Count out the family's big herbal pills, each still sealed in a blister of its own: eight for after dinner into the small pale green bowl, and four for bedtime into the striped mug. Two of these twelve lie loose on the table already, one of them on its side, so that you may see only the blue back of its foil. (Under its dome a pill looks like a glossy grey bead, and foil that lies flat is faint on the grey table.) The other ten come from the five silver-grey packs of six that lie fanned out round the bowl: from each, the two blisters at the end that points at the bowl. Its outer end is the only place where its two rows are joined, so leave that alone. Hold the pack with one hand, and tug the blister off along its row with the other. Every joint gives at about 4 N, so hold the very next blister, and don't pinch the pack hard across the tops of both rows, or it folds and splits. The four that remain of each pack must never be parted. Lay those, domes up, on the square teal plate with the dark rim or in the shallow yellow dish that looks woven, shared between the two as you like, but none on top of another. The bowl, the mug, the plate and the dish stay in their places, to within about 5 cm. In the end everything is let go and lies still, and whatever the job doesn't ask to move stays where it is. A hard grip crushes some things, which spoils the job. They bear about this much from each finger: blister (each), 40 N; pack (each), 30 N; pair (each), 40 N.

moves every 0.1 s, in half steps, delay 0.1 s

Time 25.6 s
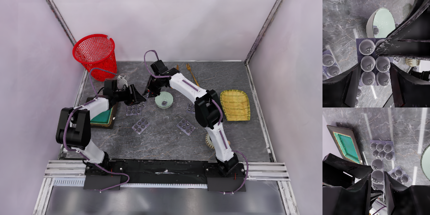C560 R467709390440578520576563483022 L465711383575550543562425480050

R585500546503508474500 L508496495502506498500
R631508541503516447500 L505498493
R668536535501522426500 L503500494
R682564514495522412500
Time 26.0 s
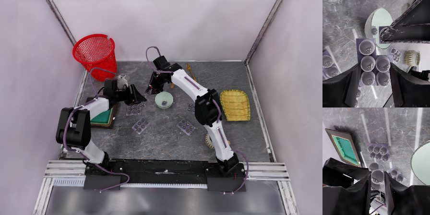C560 R475708395447582522580557482022 L466710382576549542561424478050

R636598492491514427500
R595618488491508447500
R558602492493502467500
R536582498498500478500
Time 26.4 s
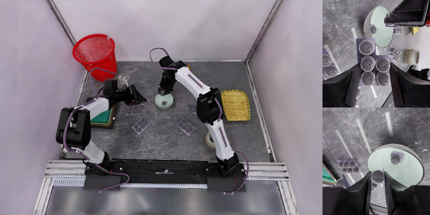C560 R492719396473594522591532473022 L466710382577549541561424478050

R519542510505500487500
R515520511505500491500
R515510509505500491500
R517510504503500490500
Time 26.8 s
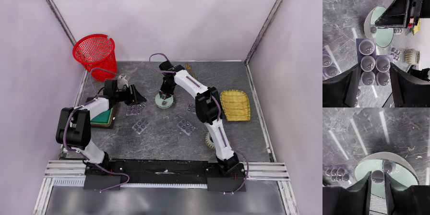C560 R493725396476595521592529473022 L466711382577549541561424477050

R516510502503500490500
R518510500501500490500
R516510500501500492500
R512508499499500494500
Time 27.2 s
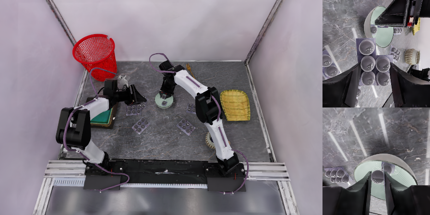C560 R494725397478595522592528474022 L466711382577549541561424477050

R510508497
R506504497
R504502496
R502502496
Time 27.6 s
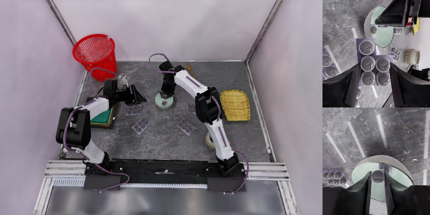C560 R495726397480595523593526474022 L466711382577549541561424477050

hold
hold
hold
hold
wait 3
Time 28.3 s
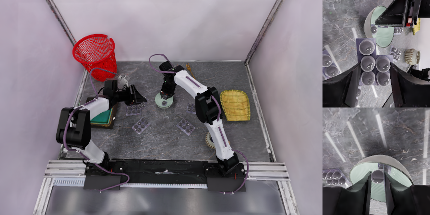C560 R495727396480595522593525474022 L466711382577549541561424478050

hold
hold
R498498500500500500524
R500498502500500500524
R498498502500500500519
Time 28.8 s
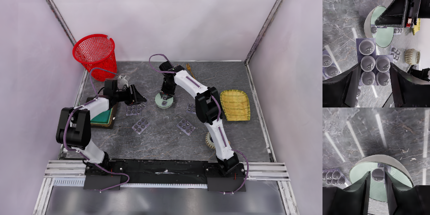C560 R495727396480596522593525474035 L466711382577549541561424477050

hold
R498498504
R496496504
R496494504
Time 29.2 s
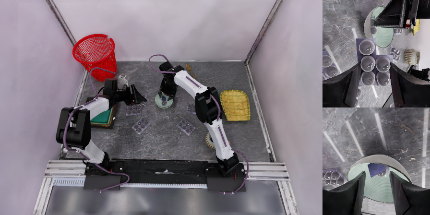C560 R495727396481596521593524474045 L466710382577549541561424477050

R498494504
R498496502
R504476496
R509452491
R478416482504496522500
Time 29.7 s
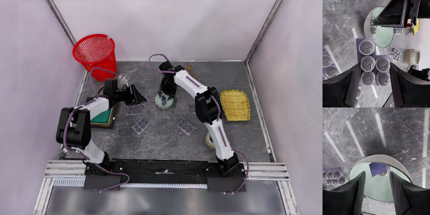C560 R495726396481596521593525474045 L466710382577549541561424477050

R445382475506492542500
R391374477511486565500
R343374477514484583500
R337426478513486573500
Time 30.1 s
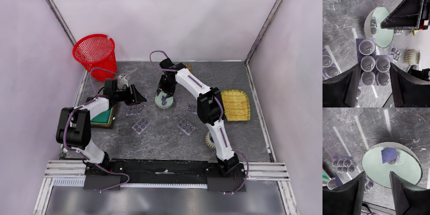C560 R490717395467592522589538476045 L466711382576549541561424477050

R340478470508488556500
R376502470506492538500
R412508481505496526500
R447514489502498516500 L502496498
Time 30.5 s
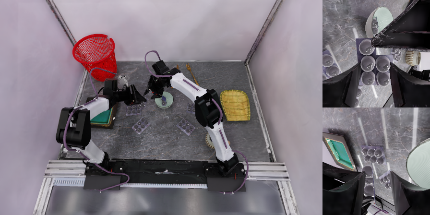C560 R471713392446580524579559483045 L466711382576550542562425478050

R463514490499498510500 L504494498
R471506491497498508500 L504496498
R473498491497498506500 L504496498
R475494492499498506500 L504496496
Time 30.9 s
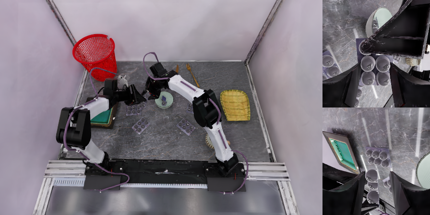C560 R467715392443579524578561483045 L466711383576550542562425478050

R477492490499498506500 L504496496
R481494488499498506500 L502496496
R483494488499498506500 L502498496
R483494488499496506500 L502498498
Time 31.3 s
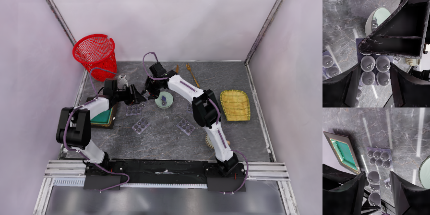C560 R466715392443579524577561483045 L466711383576550542562424478050

R483494488499496506500
R483494490499496506500
R487496493
R492496499
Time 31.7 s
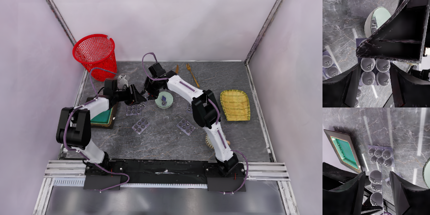C560 R465714391442578523576562483045 L466711382576549542561424477050

R498498502
hold
hold
R504504502
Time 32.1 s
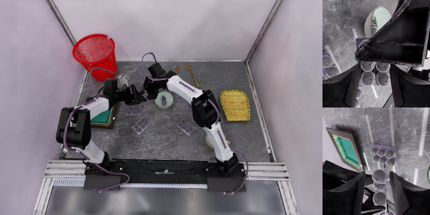C560 R464714390440577523575564484045 L466711382576549542561424477050

R504504502
R504504500
R504504500
R504504500
R504502500
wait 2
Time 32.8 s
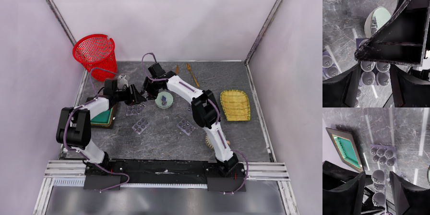C560 R464714390440577522576563484045 L466711382576549542561424477050

hold
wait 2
R500496502502500500495
R500496502502500500495
R500496502502500500492
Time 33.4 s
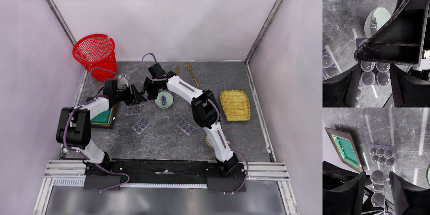C560 R464714390440577522576563483043 L466711382576549542561424477050

R500496502502502500492
R500496502502502500492
R500498502502502500492
R500496504502502500492
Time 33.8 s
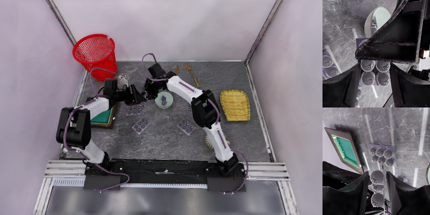C560 R464715390440577522576563483032 L466711382576549542561424477050

R500494502502500500492
R500494502502500500492
R500494502500500500492
R500494500500500500492
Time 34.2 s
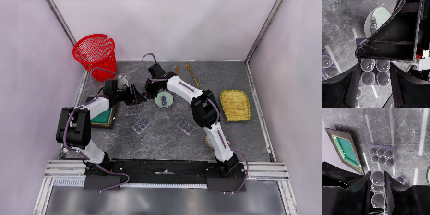C560 R464715390440577522576563484022 L466711382576549541561424477050

R500494500500500500492
R503494506500500500495
R503494512500500500495
R506492523500500500506
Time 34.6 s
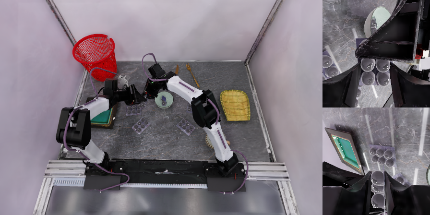C560 R464715390440577522576563483022 L466711382577549541561424477050

R508492535
R522496544 L496504498
R537500547502498500500 L495512494
R589498525505496491500 L469516491492498505500
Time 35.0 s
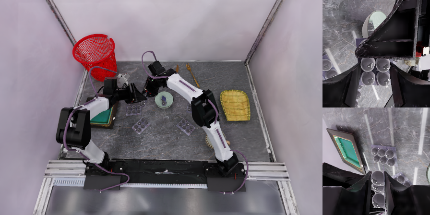C560 R464712392440578521576563483022 L467709384577547543560424475050

R640492510510494483500 L441518492493496509500
R683490480513492473500 L393520497497494526500
R688470447519488470500 L360512504504492540500
R662458413525478465500 L340502506512494561500
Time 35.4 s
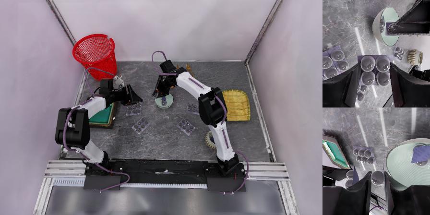C560 R485715392448583521581555481022 L457712383573554543565427482050

R644466391524472461500 L328498509516494579500
R641486383522472456500 L321506504513494593500
R651504382519474450500 L317516500510490601500
R657510382517476448500 L309522499508488604500
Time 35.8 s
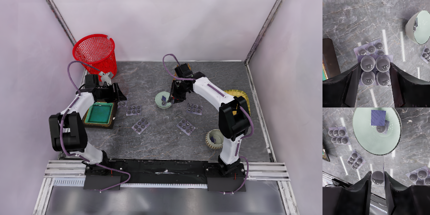C560 R506708376459587526590544496022 L433711385549571551586453482050

R663508385517478446500 L301518500507486606500
R663504385515478448500 L298516508508488598500
R663506383513480448500 L300514512509488592500
R663508381509480453500 L333532515509492571500
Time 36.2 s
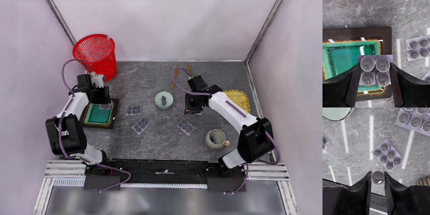C560 R528707357475591533597524507022 L408714384511583554599495488050

R665512377506482455500 L363554516509496553500
R655524382500486464500 L415578511503500534500
R644534387495488472500 L449590511502502522500
R602568413490488479500 L471570513504502516500
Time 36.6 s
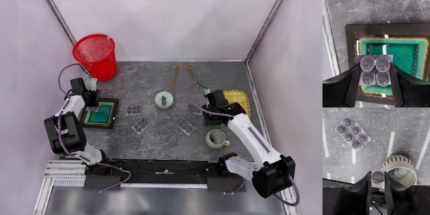C560 R551706341488591541599507512022 L390721385491582556598517491050

R564596439486486485500 L479550516505502512500
R524604463485484491500 L482530518507500511500
R507594487491486495500 L483524516507500509500
R499564506498490500500 L487524507503500508500
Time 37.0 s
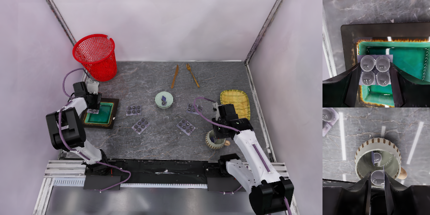C560 R563718330495593536599500513022 L389727386489581557598520491050

R495544515502494502500 L488522503501500506500
R495526513 L490520501
R497518508 L490520501
R498514502 L490520499
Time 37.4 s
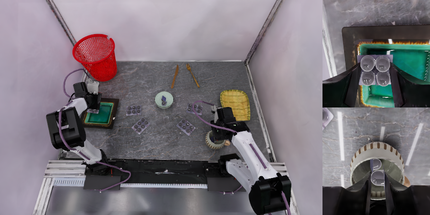C560 R563724331495592538599499515022 L388728386488580558597521491050

R498516498494496501500 L492520499
R499516494494496501500 L492512499
R499516494492496501500 L494502501
R499514494494496501500 L496498502
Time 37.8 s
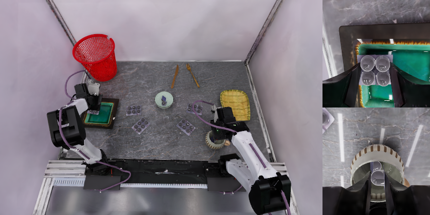C560 R563724332495592538599499515022 L388730386487581557597522490050

R498508496 L498498500
R498504498
hold
hold
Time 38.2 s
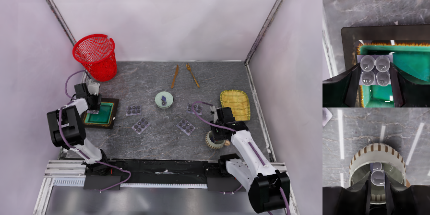C560 R563726331494593536599500517022 L387730387487580558597523490050

hold
R500498500500500500514 L500500496500500500514
R500498500500500500512 L500500498500500500513
R500498500500500500509 L500498498500500500511
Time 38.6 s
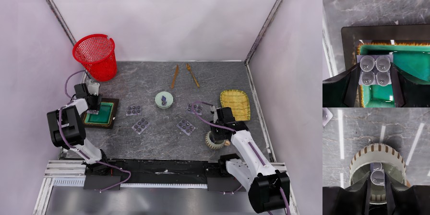C560 R563726331494593536599500517029 L387730386487581558597523491056

hold
R500476500 L500470502
R500454500 L500446502
R487408509498502502500 L533414487500506498500
